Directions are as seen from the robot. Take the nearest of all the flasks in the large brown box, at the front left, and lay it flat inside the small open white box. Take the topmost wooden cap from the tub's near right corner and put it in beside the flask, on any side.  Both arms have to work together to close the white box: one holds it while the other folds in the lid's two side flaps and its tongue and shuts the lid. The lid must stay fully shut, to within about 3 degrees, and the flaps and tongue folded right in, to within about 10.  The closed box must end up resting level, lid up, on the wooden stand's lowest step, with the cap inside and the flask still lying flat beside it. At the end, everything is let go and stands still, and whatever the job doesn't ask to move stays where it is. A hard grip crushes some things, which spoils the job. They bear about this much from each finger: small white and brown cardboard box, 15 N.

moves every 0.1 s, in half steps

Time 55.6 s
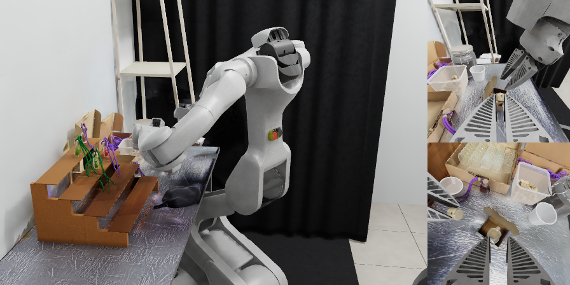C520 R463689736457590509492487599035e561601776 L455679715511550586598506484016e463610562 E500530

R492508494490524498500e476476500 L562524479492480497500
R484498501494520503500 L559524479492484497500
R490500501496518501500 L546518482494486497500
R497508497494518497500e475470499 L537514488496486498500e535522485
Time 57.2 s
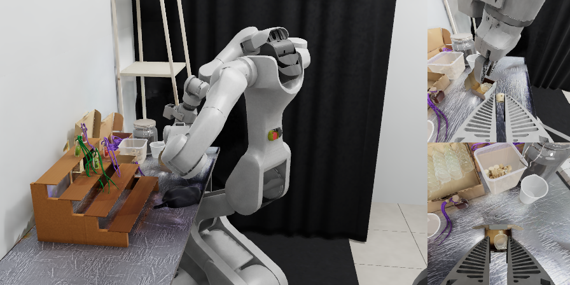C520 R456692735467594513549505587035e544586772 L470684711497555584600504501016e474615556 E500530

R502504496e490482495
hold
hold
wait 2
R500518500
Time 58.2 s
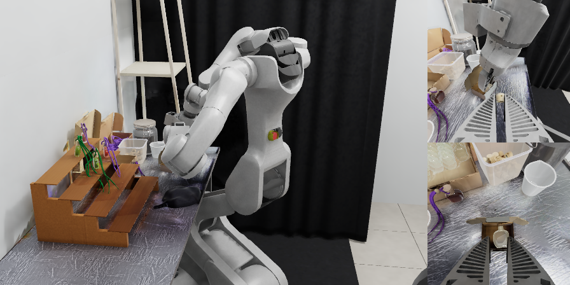C520 R457700734468594513549505587035e541585771 L470684711497555584600504501016e474615556 E500530

R507502493501490501500
R516496491500480503500
R523500493500472500500e515452508
R526498496500470500500e515446505
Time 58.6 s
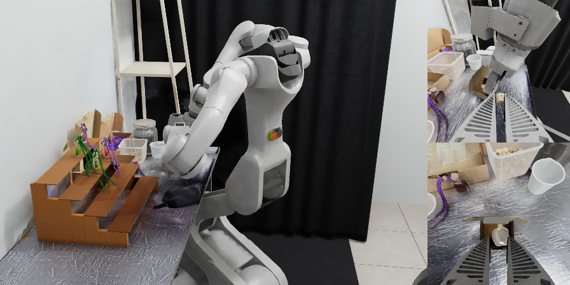C520 R461701733466594508536506593035e543578771 L470684711497555584600504501016e474615556 E500530

R519492497501468501500
R523494498501468501500
R525498501501470499500
R523496501501474499500
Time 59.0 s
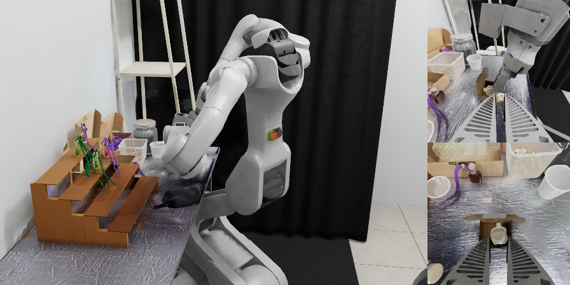C520 R465700732464593501515505599035e547571773 L470684711497555584600504501016e474615556 E500530

R517492501500478500500
R508482500500488500500
R501474501
R514456512500496503500
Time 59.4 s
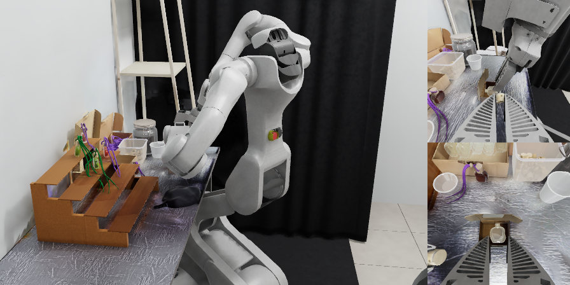C520 R467696733464593498507505600035e553567774 L470684711497555584600504501016e474615556 E500530

R527438524500492506500
R546430550501488513500
R552426566502486520500e673484518
R529450541499492514500e620502510
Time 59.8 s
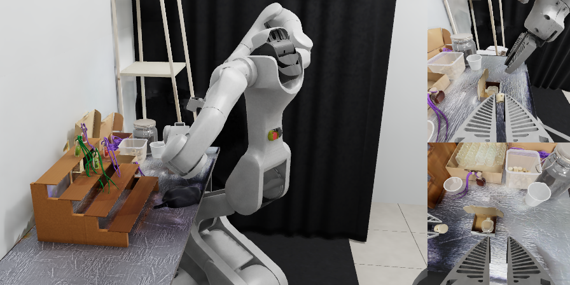C520 R476684742457590495498505600035e573561777 L470684711497555584600504501016e474615556 E500530

R506478513497500506500
R501496501
hold
hold
hold
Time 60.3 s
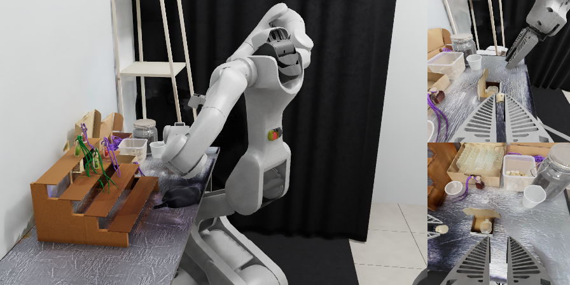C520 R476683743455589494498506600035e578561777 L470684711497555584600504501016e473615556 E500530

hold
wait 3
L489516521
L477532543500504500500
L471514534
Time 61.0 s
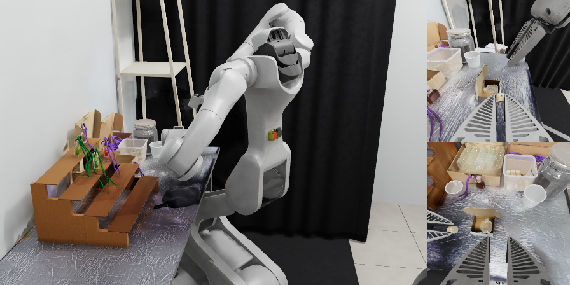C520 R476683743455589494498506600035e578561777 L468689715498555583600503500016e470619561 E500530

L469504534
L481516536
L477514534501502501500
L482510530
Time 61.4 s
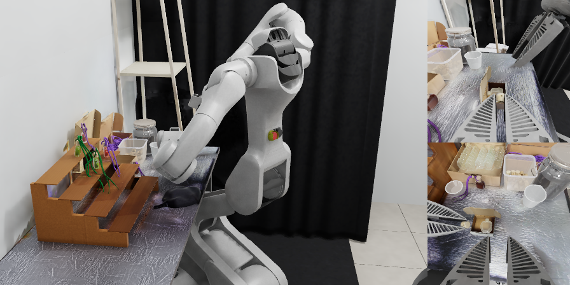C520 R476683743455589494498506600035e578561777 L465693720499555583600504499016e466623566 E500530

L489510524
L493508519
L496504514
L497504511
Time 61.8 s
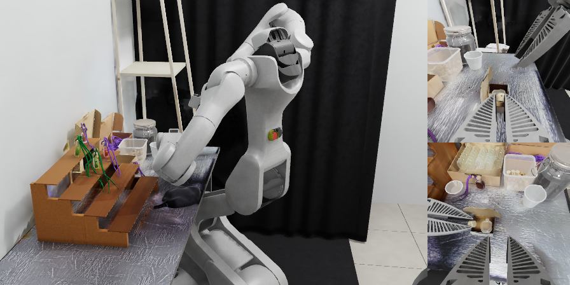C520 R476683743455589494498506600035e578561777 L464695724499555584600504499016e465627569 E500530

L498508510
L499508511
L501506513
L499506511
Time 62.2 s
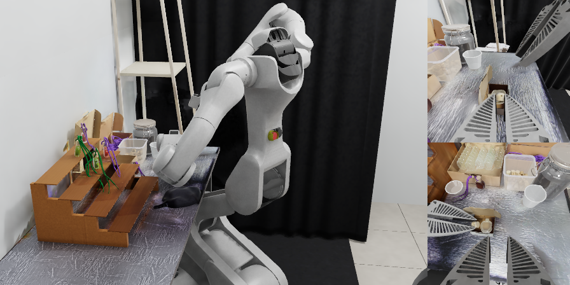C520 R476683743455589494498506600035e578561777 L464697726499555584600504498016e465629571 E500530

L498504507
L498500504
hold
hold
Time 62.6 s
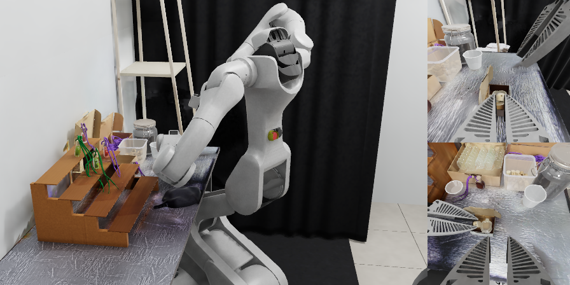C520 R476683743455589494498506600035e578561777 L464697726499555584600504499016e465629571 E500530

hold
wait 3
L500500500500500500514
L500500500500500500511
L500500500500500500506
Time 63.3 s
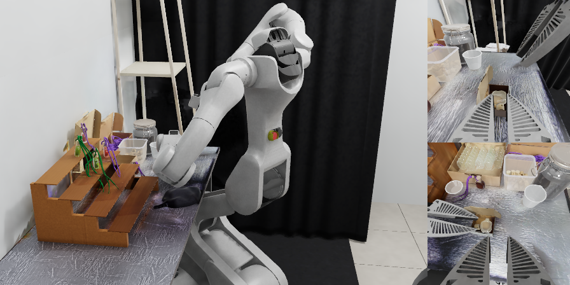C520 R476683743455589494498506600035e578561777 L464697726499555584600504498025e465629571 E500530

hold
hold
hold
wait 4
L501488477
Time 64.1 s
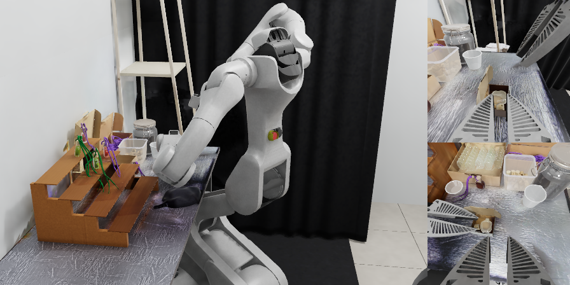C520 R476683743455589494498506600035e578561777 L463697726498555584600505499025e465628570 E500530

L501474456
L511472447500504497500
L516478443500506497500
L508492458503508497500
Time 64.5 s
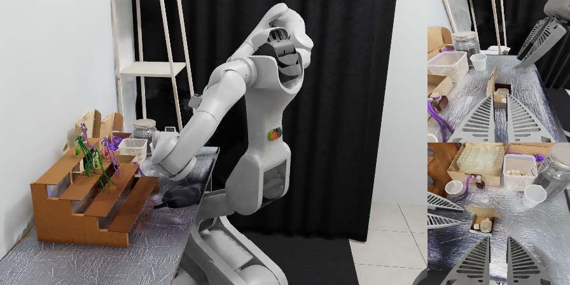C520 R476683743455589494498506600035e578561777 L461690717500553585600505497025e466619563 E500530

L510504475504510496500
L494504484504508499500
L492502488504506499500
L492500488503506500500
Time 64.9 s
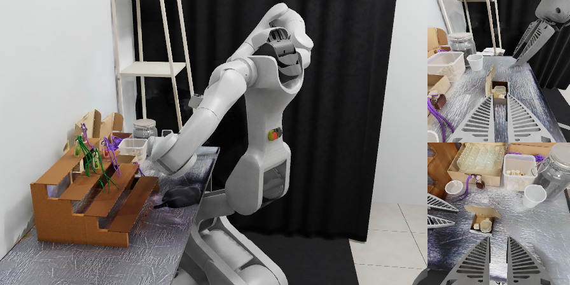C520 R476683743455589494498506600035e578561777 L461690714505551586600504491025e467615561 E500530

L491498490503506500500
L491500490504506499500
L495500494
hold
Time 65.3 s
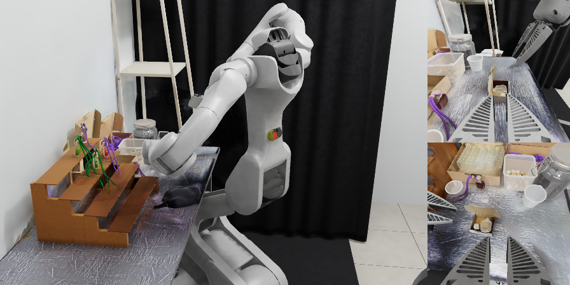C520 R476683743455589494498506600035e578561777 L459690712508549587599504488025e467614561 E500530

hold
hold
hold
hold
hold
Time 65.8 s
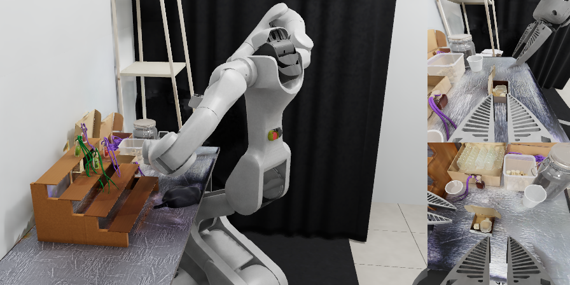C520 R476683743455589494498506600035e578562777 L459690712508549587599504488025e467614561 E500530

R489502491501504504540 L499508501500504500540
R480504483501508510540 L497516503500508500540
R477506475499508511540 L491518508501510501540
R477506475499508511540 L489516512501508501527
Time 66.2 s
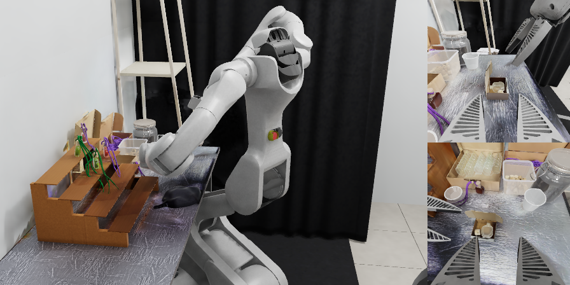C520 R473683741450586498503505600090e576565778 L460694712514549586598503483077e465616563 E500530

R474506475499508511538 L492518526501504501516
R476508473499508511521 L495520539501502501505
R479510473501508510507 L495516551
R481510476500508508500 L493514549
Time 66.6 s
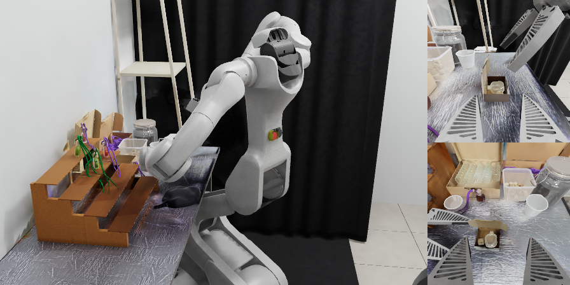C520 R468684737443582502508504600119e572571778 L462700719516549586598503480086e463623568 E500530

R488508481498506507500 L492508539
R487506482500504506500 L491506532
R485504484500504506500 L494508527
R485504484500504506500 L495508524
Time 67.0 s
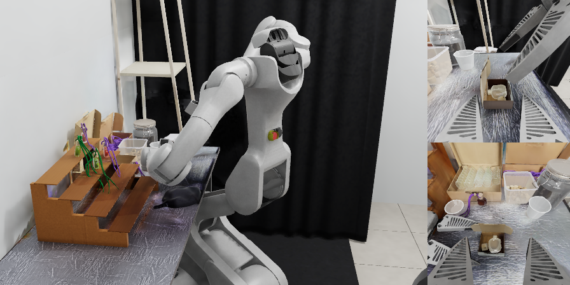C520 R465685734439579504512504599119e569575779 L462702724515549586598504481086e462628573 E500530

R491504487500504506500 L495506518
R492504488500504506500 L495504515
R492504488 L498506515
R491504487498504504500e473502497 L498506515
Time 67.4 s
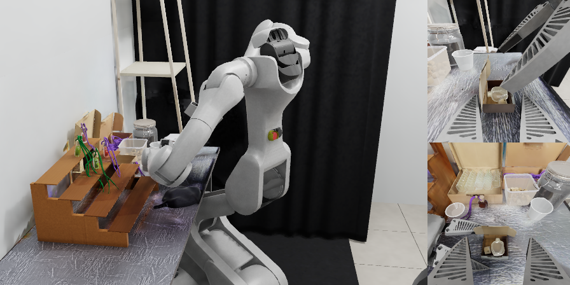C520 R464685732437577505514505599119e566578779 L462703727515549586598504481086e462630575 E500530

R489502491500504506500e472500496 L496506514
R489504491501504504500 L496506514
R495504494 L497504511
R496502496 L497500506
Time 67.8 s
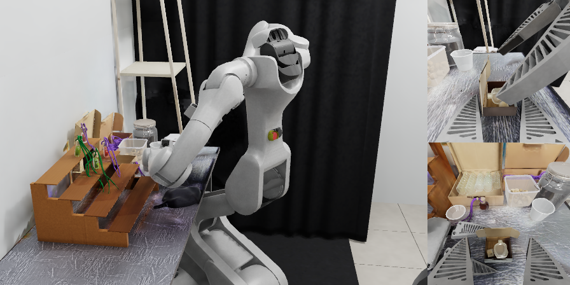C520 R463686731435576507515505599119e562578778 L462704729515548586598504481086e462632576 E500530

L497500503
R496500501
R496500501
R496498501
hold
L499500501500500500495
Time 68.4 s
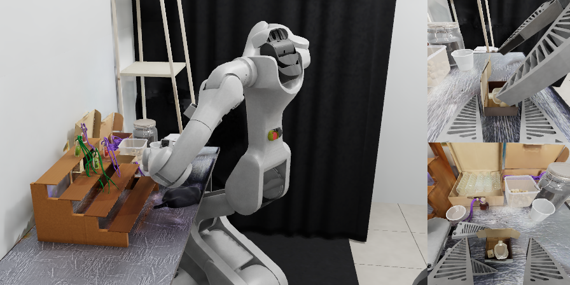C520 R462686731435576507516505599119e562579778 L462704729515549586598504481086e462632576 E500530

L500500500500500500495
L500500500500500500495
L500502500500500500495
L500502500500500500495
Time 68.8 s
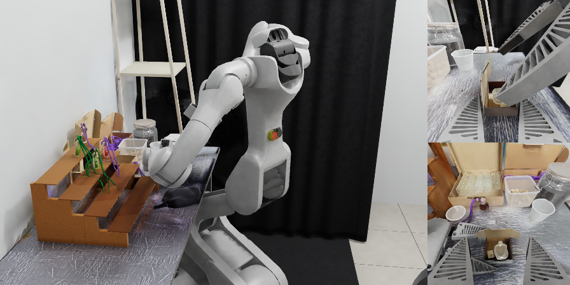C520 R462686731435576507516505599119e562579778 L462704729515549586598504481078e462632576 E500530

L500500500500500500495
L499500499500500500495
L499500499500500500495
L500500500500500500495
